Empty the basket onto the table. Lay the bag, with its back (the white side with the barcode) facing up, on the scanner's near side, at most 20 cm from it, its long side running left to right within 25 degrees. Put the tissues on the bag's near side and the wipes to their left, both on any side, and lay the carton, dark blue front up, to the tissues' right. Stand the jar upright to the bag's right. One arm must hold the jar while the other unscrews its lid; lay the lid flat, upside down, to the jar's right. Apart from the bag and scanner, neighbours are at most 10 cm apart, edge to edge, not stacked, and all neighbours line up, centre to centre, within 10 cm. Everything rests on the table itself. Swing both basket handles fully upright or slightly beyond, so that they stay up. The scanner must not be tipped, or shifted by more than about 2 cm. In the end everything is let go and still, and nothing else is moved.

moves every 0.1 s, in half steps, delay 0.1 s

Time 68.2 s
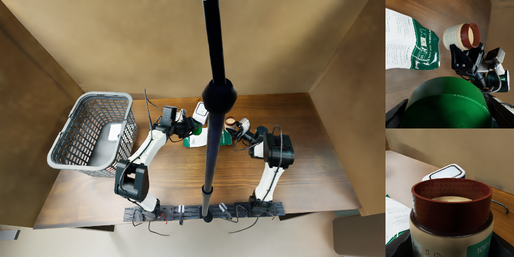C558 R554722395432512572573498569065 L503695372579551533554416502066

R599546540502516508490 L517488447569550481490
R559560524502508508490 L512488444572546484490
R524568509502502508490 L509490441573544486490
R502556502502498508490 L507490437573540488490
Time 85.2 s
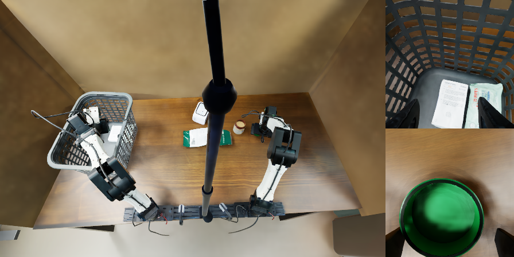C558 R599745391505596529598501480087 L377694382487560579599503515050

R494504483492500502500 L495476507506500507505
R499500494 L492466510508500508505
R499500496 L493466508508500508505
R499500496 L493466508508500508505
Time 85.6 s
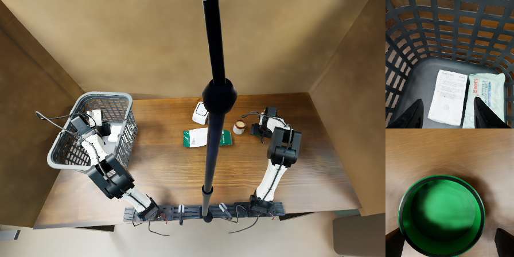C558 R599745390505596527598501480087 L377698382488563577599502514043

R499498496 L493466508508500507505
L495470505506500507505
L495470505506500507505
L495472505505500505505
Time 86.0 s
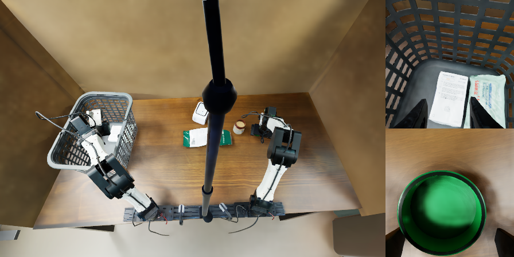C558 R599746389505596526598501480087 L377698382488562578599503514035

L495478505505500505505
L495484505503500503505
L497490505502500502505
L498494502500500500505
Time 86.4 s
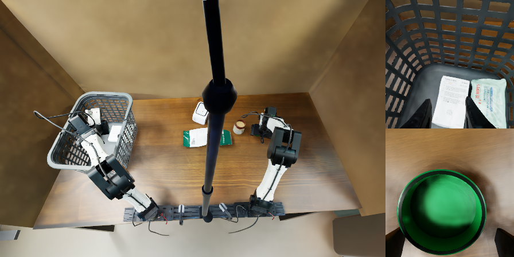C558 R599746389505596526598501480087 L376695383486560579599504514028

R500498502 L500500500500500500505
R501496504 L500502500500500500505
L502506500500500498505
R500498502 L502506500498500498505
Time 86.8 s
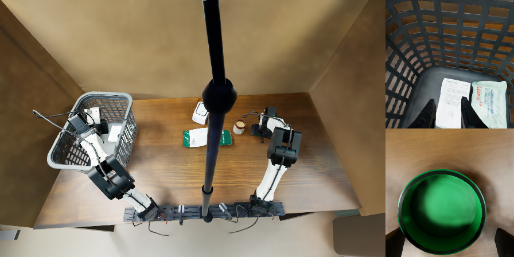C558 R599746389505596526598501480087 L376694383486559579599505514020

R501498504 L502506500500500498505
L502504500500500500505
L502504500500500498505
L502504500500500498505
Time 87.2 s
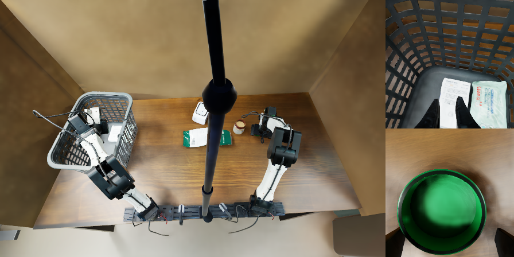C558 R599746389505596526598501480087 L376694383486559579599505514013

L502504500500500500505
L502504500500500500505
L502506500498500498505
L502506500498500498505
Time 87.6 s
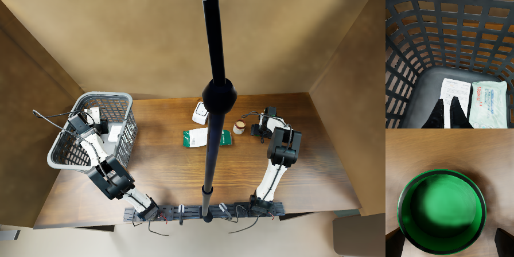C558 R599746389505596526598501480087 L376694383486559579599505514005

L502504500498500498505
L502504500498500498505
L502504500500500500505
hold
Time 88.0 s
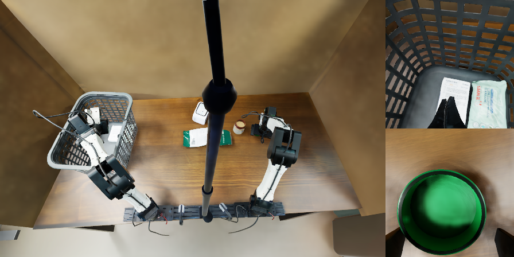C558 R599746389505596526598501480087 L376694383486560579599505514000

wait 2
L495540495477506497540
L490576492456510493540
L478602493439520495540
L472616492434528498540
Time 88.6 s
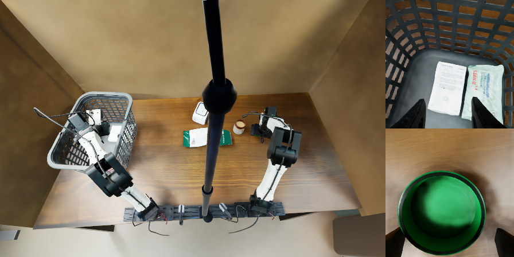C558 R599745389505596526598501480087 L377701380493573568599499511045

L471604490441532503529
L472586492452534504510
L477550499473526508500
L481524506490518508500
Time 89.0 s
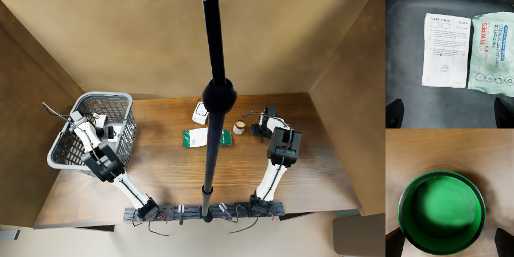C558 R599745389505596526598501480087 L375718377505591540600495499080

L489508506497510507500
L493506508499506504500
L495510505
L497508505
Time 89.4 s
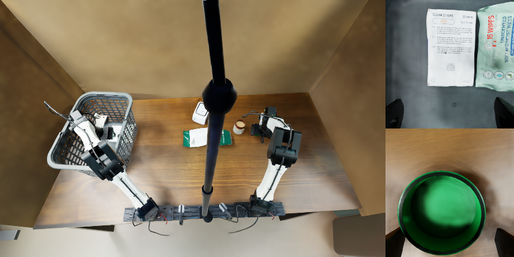C558 R599745389505596526598501480087 L374719377504593538600498495080

L495508505
L497508503
L498506502
hold
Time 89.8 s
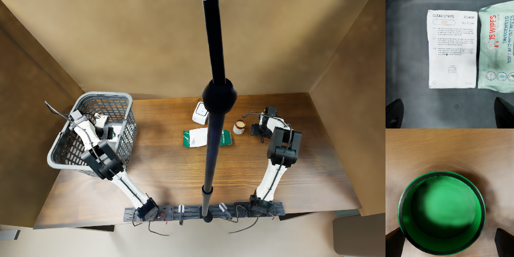C558 R599745390505596526598501480087 L373720377504593537600499493080

hold
hold
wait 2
L503514503506500499500
L504528507512500497500
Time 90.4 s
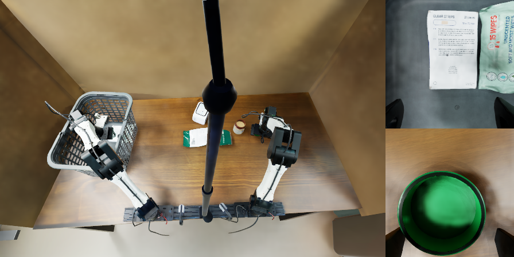C558 R599745390505596526598501480087 L373719378503592538600499493080

L509558514509500496500
L520574516504500491500
L519574522502498491500
L525584521497498488500
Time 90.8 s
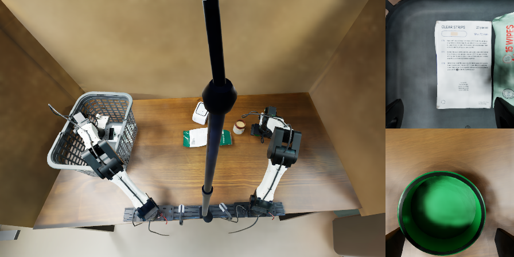C558 R599745390505596526598501480087 L371726382500590544600504493080

L526578515495498487500
L521566510495498489500
L516542500498496490500
L516532497498496492500
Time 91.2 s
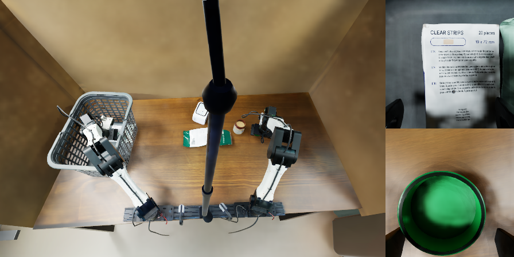C558 R599745390505596526598501480087 L372734386502590544600502492080

L517532492496496491495
L516534490494498491495
L516534488494498491490
L514534489494498491490
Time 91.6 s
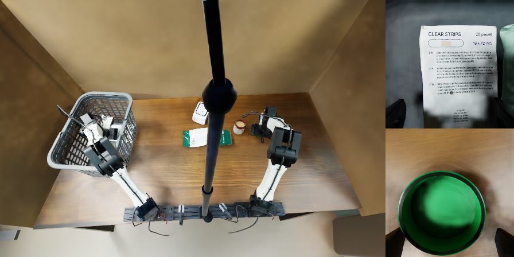C558 R599745390505596526598501480087 L372734387502589545600502492074

L512532487494498493490
L508530488495498495490
L506526489493498495490
L503522487493498497490
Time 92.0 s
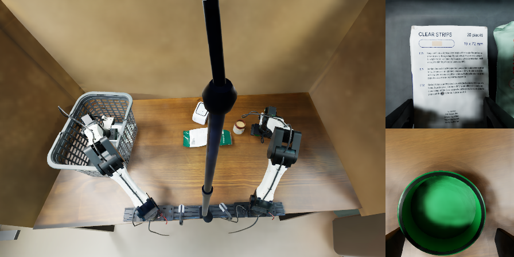C558 R599745390505596526598501480087 L374735387505589545600499492058

L499522488494498499490
L499522488492498500490
L499520488492498500490
L501520487494500499490
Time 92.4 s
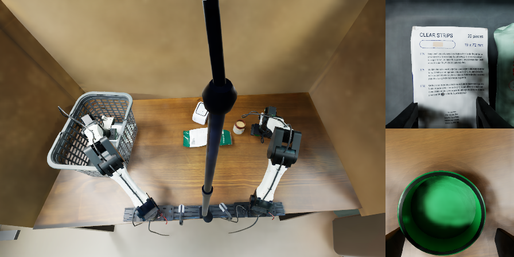C558 R599745390505596526598501480087 L374735388504589546600499493046

L503520487493500497490
L507522486491500498490
L510522488491500498490
L510522488491502498490
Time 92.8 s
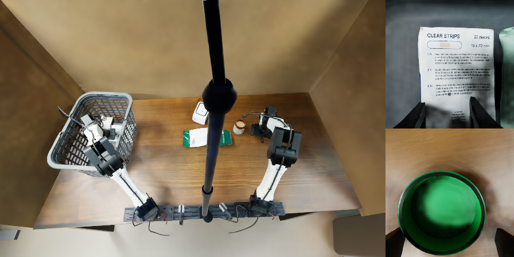C558 R599745390505596526598501480087 L373735388503589546600500494034

L512522487491502496490
L514522489493502495490
L514522489493502495490
L516524488493502495490
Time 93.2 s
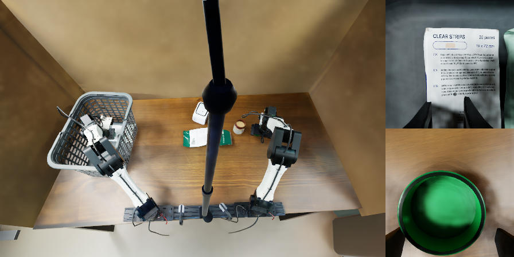C558 R599745390505596526598501480087 L372735388502588547600501495026

L516524488491502496495
L509508494493502495504
L502492500493502495500
L502472502493502495500
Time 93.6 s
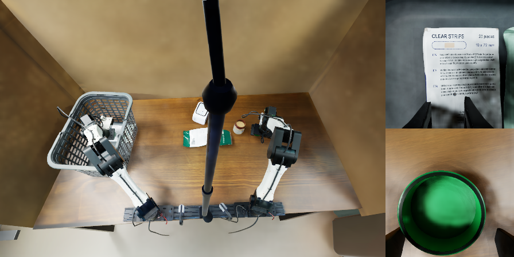C558 R599745390505596526598501480087 L372735387503589545600500495027

L501452504
L507438486503502503532
L512424469510502506532
L513434475511504504540
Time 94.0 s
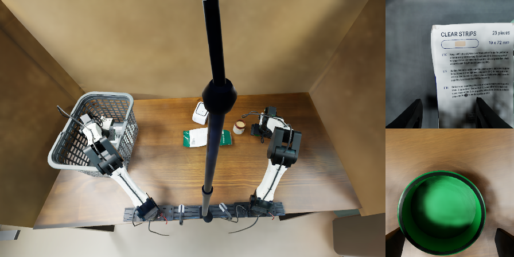C558 R599745390505596526598501480087 L373736384505592538600497496052

L498442490515504505527
L489442505517504504513
L498442509516504500500
L500442508516504500500
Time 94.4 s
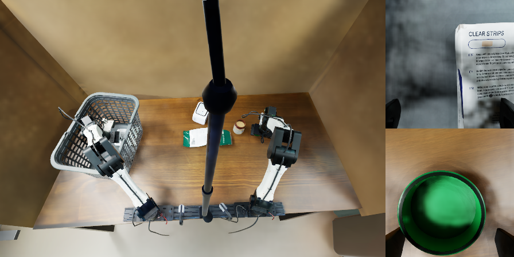C558 R599745390505596526598501480087 L375736381504593536600498495086

L498442511516504500500
L498442511516504500500
L498442511516504500500
L498442511516504500500
L498446511516502500500
L496454509514500499500
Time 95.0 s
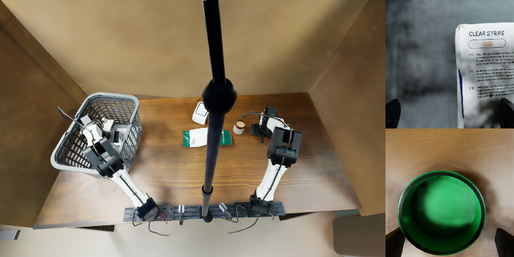C558 R599745390505596526598501480087 L375733381504592538600498493086

L497474507508500500500
L501494506
L501502506
L498502502
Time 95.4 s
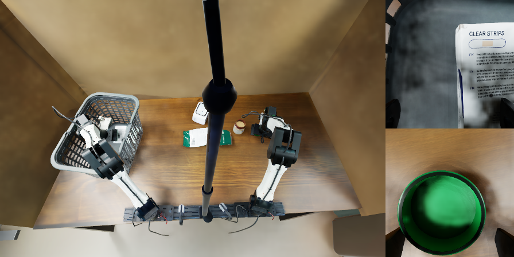C558 R599745390505596526598501480087 L374729381505590543600498493086

L498504500
L496502501
L496504501
L496504499
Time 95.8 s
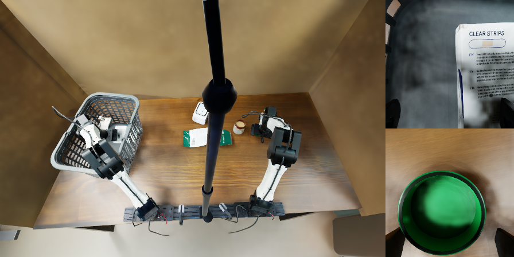C558 R599745390505596526598501480087 L374729381505590543600498493086

L496502499
L498504498
L496502499
L498502498
L502498500
L508492498
L516486499498500500495
L520478500498498502495
L525472501500500502490
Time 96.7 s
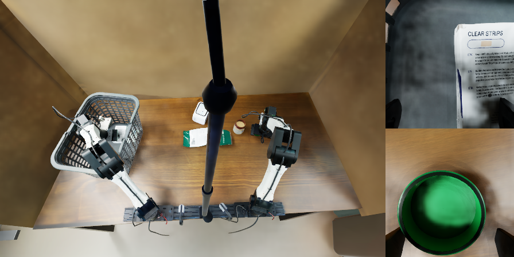C558 R599745390505596526598501480087 L375729381505590543600497493083

L529468502500500502490
L529474500500500502490
L527482500498500500490
L526492498498500498490
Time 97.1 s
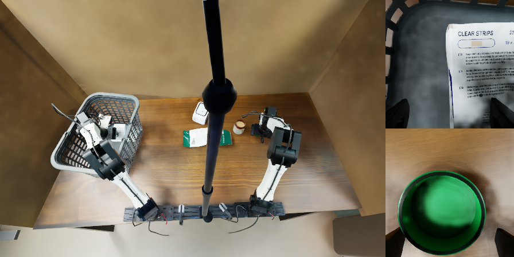C558 R599745390505596526598501480087 L376724382503590544600499494068

L522496499498500498490
L518496498498500498490
L516496497498500500490
L514496499500500500490
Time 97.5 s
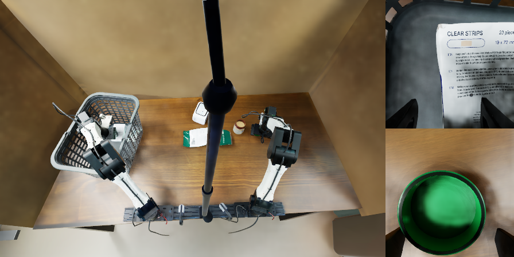C558 R599745390505596526598501480087 L378724381505590543600498494052

L514496499500500500490
L512498499498502500490
L512500499498502500490
L510500500500502500492
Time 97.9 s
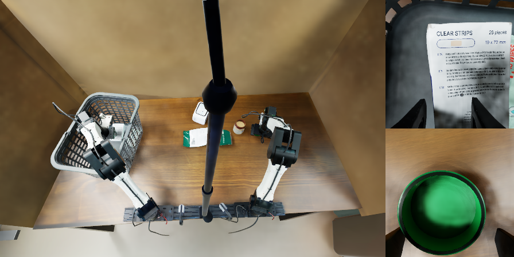C558 R599745390505596526598501480087 L379723381505590543600498494036

L505500497
hold
hold
hold
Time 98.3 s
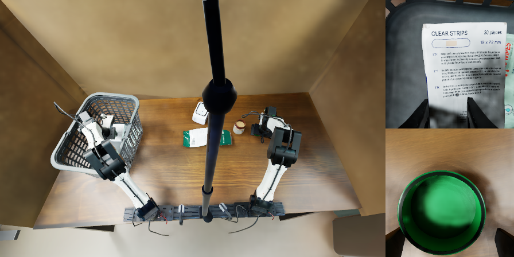C558 R599745390505596526598501480087 L380723381505591542600497493031

hold
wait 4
L498460492
L498420482
L495372485507494503500
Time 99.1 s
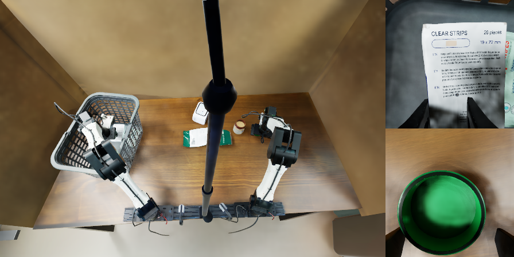C558 R599745390505596526598501480087 L381722379507592540600495493031

L485336495518490508500
L499326506531476503500
L511334512541462493500
L530346516549452479500
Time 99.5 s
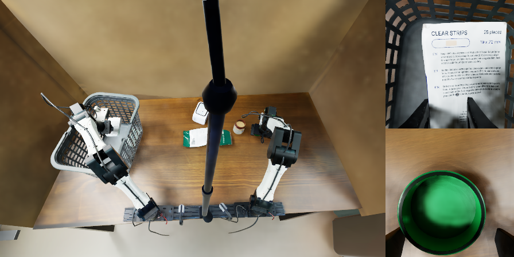C558 R599745390505596526598501480087 L383700378503588547600497498031

L542350524554448468500
R500466498 L561366517553452453500
R500434498 L580384517553460443500
R497380505509506504500 L602404516549474436500
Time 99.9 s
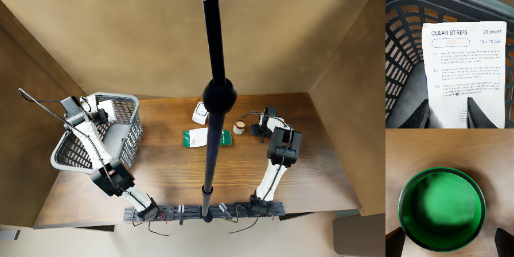C558 R598745388504597524598501480087 L388672380495568573597486520031

R495332513520512506500 L615414511546484430500
R448320516542528532500 L633442508537498426500
R403332513562540558500 L642466504530508424500
R354374489560538587505 L649504498518518424500
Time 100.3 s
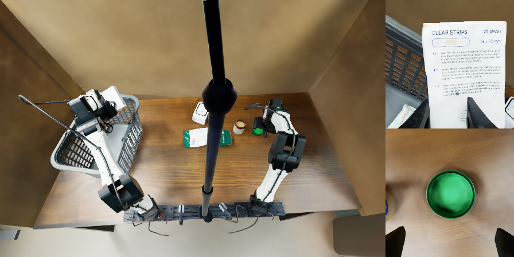C558 R596724390500594534596510472087 L407656382505543590588455516031

R322416461546528607505 L651530496510524426500
R302440445532510616500 L647550490501530430500
R295442433522496620500 L644556485496534433500
R303434416515480615505 L640560475493536438500
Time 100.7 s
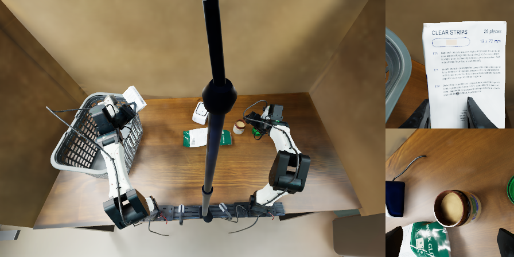C558 R573709389470570565576559472092 L431659381530527592570429498031

R309430403508468611505 L639562469491538442500
R321430384500454602500 L637562460486540446500
R331434367494444592500 L632564457483542449500
R349438353487434579500 L628566449479542451500
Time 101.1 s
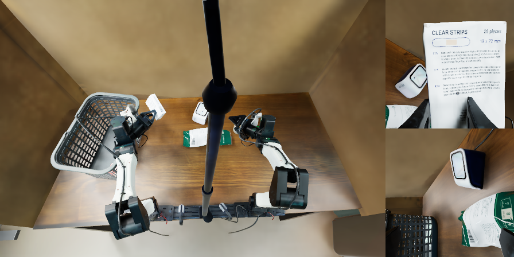C558 R546697380433532567538592494096 L454667375554514583547414483031

R363442344484428567500 L624568442476542454500
R392452354482432549500 L621568434472542457500
R415468363479438535500 L616566429471542459500
R448486405480458521500 L608566423465542463500
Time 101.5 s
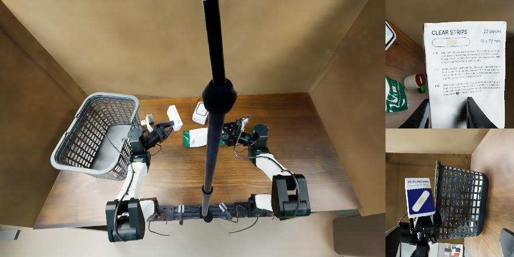C558 R525686361409504541507600507096 L475676365575503567523405478031

R474500438480474511500 L603568418462542465500
R490508463484486503500 L588564423461536470500
R494506471494492501500 L573562433459532474500
R494506473498494500500 L543548464466520485500
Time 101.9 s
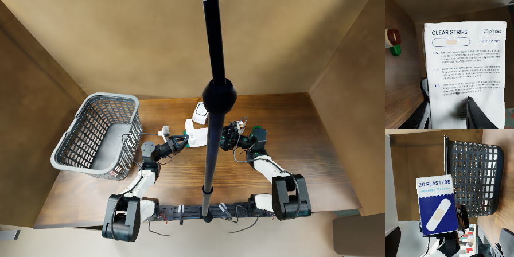C558 R521684355404500529500600500096 L492683350588494547502401484031

R494506475498494500500 L518534490474508491500
R496502480 L505518505483502498500
R498502490 L504516507487500499500
R499502494 L504516507490500500500
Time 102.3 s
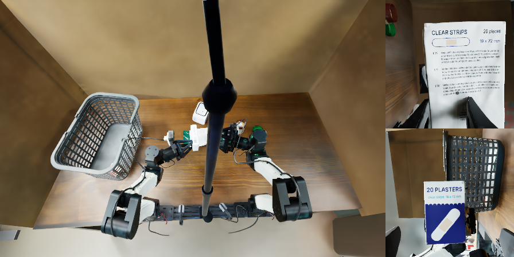C558 R521685352404500527500600499096 L496686346590494542497400493031

L504516507492500500500
L503512505
L501506506
hold
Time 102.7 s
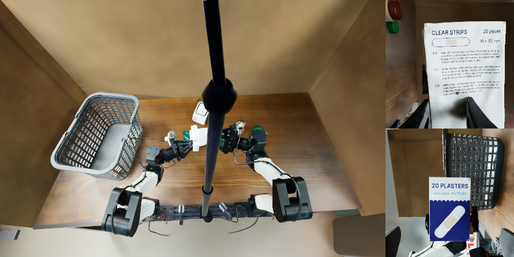C558 R521685351404500526500600498096 L496688346591496542496400497031

hold
hold
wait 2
R469500509
R440500515
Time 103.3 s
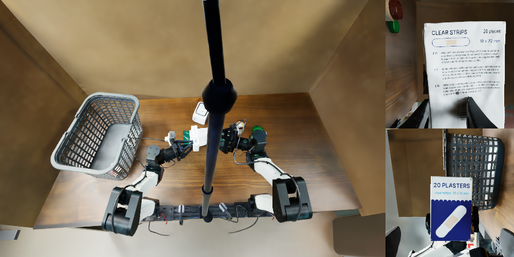C558 R520685351403500525500600499096 L496688347591496542496400498031

R421502530
R421498548500512498500
R420488556504516499500
R423486558504516499500
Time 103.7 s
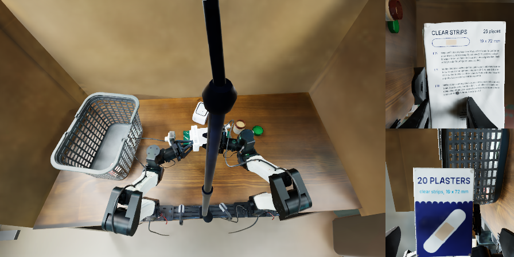C558 R506686350402501520501600497096 L496688347591496542496400498031

R435492557504516499500
R446492553504516499500
R471490545504514501500
R488488538506512501500
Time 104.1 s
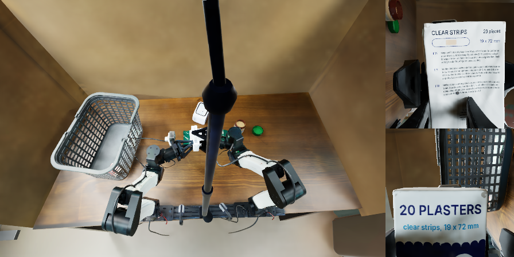C558 R495687353402502522501600496096 L496688347591496542496400498031

R495488532504510501495
R494488530504508501495
R494490528504508501490
R495490526504506501490
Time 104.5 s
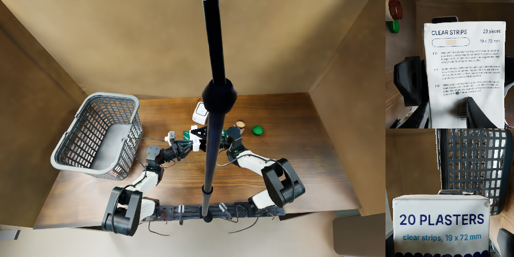C558 R495687355403502524501600497090 L496688347591496542496400498031

R496492519504506499490
R498494511502504500490
R499498506502502500490
R500504502500500498490
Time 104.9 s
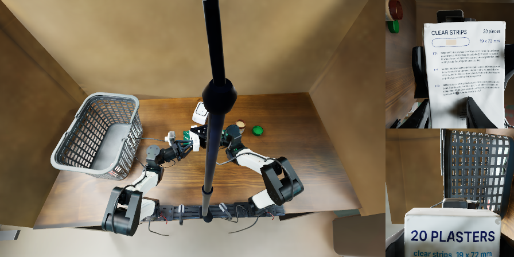C558 R494685357404501527501600499074 L496688347591496542496400498031

R500504500498500498490
R500500500500500500490
R500500500500500500490
R500502500500500500490
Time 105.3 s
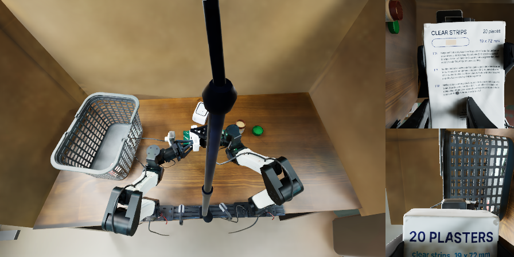C558 R494685358404501527501600499066 L496688347591496542496400498031

R500502500500500500495
R500500500500500500495 L498500498
R500500500500500500495 L495502497
R500500500500500500505 L490504494
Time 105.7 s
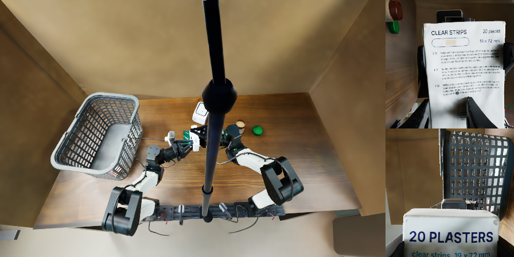C558 R494685358404501527501600499065 L496688347591496542496400498031

L484504491
L479504486
L472506484
R502502502 L465508479
R504504501 L463512473
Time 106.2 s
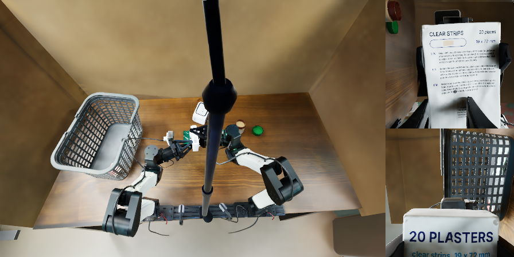C558 R494685357404501526501600499065 L494687346591495542496400496030

R504504501 L465514471
R502504500 L469522470492504502500
R502504498 L480526474490506502500
R502504498 L491528477490506500500
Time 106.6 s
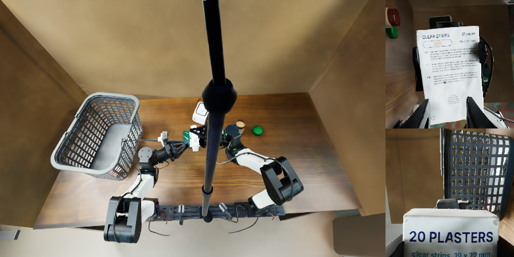C558 R494685357404501526501600499065 L488685345590494544496400493030

R502504498 L498528480492504500500
R502504498 L496528482490502500500
R502504498 L495526487490502500500
R502504498 L495524487490502500500
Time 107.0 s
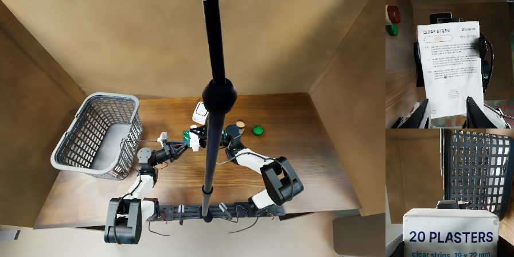C558 R494685357404501526501600499065 L488686344590494542497400493030

R500504498 L498520490492502500500
R500504498 L498512492
R502504498 L499506496
hold
